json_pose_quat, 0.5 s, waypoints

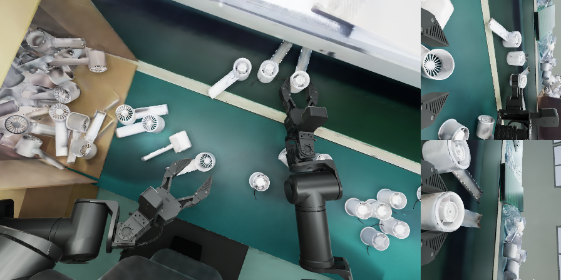R 588 -136 31, 89 25 -37, 26 -97 -2, 56. L 220 55 96, 76 -34 -56, -34 -93 10, 70. Camera 266 32 758, 7 4 -100, 36 -93 -1
{"right": {"position": [0.588, -0.136, 0.031], "rotation": [0.082, -0.822, -0.102, -0.554], "gripper": 0.056}, "left": {"position": [0.220, 0.055, 0.096], "rotation": [0.124, 0.873, -0.131, 0.453], "gripper": 0.070}}

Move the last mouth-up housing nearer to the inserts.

{"right": {"position": [0.577, -0.139, 0.045], "rotation": [0.085, -0.823, -0.106, -0.552], "gripper": 0.074}, "left": {"position": [0.242, 0.053, 0.062], "rotation": [0.123, 0.873, -0.131, 0.454]}}
